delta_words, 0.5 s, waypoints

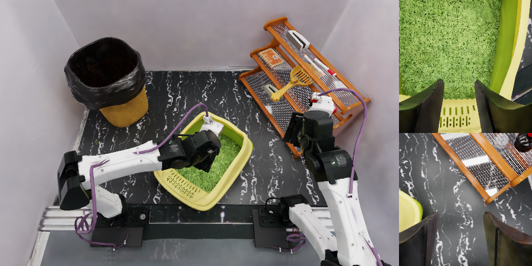R 316 683 404, 19 53 83, 97 0 -22, 55. L 11 771 348, 37 78 51, 84 -5 -53, 39. Camera 956, -1 86 50, 100 1 0

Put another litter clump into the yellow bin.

R right 0 tipaway 0 open 1 L right 9 down 19 near 23 tipnear 4 ccw 2 tipleft 2 open 1
